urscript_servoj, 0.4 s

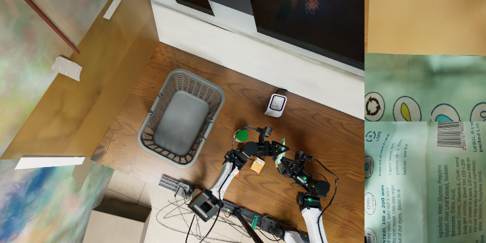R joints 14 77 46 31 -56 91, 321 -13 323, 32 95 -2, -2 -2 -100, 68. L joints -19 88 56 31 50 -91, 368 -14 325, 37 -93 -2, 3 -1 100, 65. Camera 180 396 1390, 13 5 -99, 37 -93 0
servoj([0.2501, 1.3517, 0.8032, 0.5361, -0.9784, 1.5953]) # right
rq_move(75) # right
servoj([-0.3393, 1.5442, 0.9764, 0.5419, 0.8641, -1.5886]) # left
rq_move(84) # left

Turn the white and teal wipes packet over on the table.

servoj([0.2492, 1.3496, 0.8007, 0.5439, -0.9748, 1.6051]) # right
rq_move(87) # right
servoj([-0.3378, 1.5442, 0.9786, 0.5419, 0.8665, -1.5869]) # left
rq_move(102) # left
